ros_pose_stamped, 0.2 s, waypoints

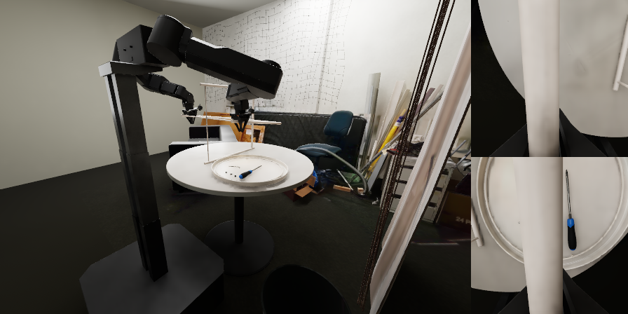R 367 -222 243, 7 -1 -100, -3 -100 0, 18. L 380 249 243, 11 -2 -99, -3 -100 2, 17. Camera -384 -854 409, 71 63 -31, 67 -75 0
right_pose: {position: {x: 0.3674, y: -0.2223, z: 0.2425}, orientation: {x: 0.999, y: -0.016, z: 0.034, w: 0.003}}
right_gripper: {position: 0.0176}
left_pose: {position: {x: 0.3798, y: 0.2488, z: 0.2429}, orientation: {x: 0.998, y: -0.013, z: 0.053, w: 0.009}}
left_gripper: {position: 0.0169}

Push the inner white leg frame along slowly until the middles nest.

right_pose: {position: {x: 0.3514, y: -0.2288, z: 0.2367}, orientation: {x: 0.999, y: -0.015, z: 0.012, w: 0.030}}
right_gripper: {position: 0.0174}
left_pose: {position: {x: 0.3585, y: 0.2595, z: 0.1937}, orientation: {x: 1.000, y: 0.001, z: 0.009, w: 0.000}}
left_gripper: {position: 0.0168}
